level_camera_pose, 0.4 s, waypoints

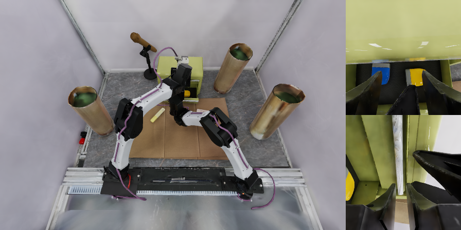R 29 718 602, 2 5 100, 1 -100 5, 16. L 26 687 626, 8 48 87, 100 1 -10, 56. Camera 853, -3 87 49, 100 3 0
R507680400502505600501400505016 L507672407508548587600501490056

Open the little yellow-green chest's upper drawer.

R503682405501506600499400506016 L504671409506547588600500493056
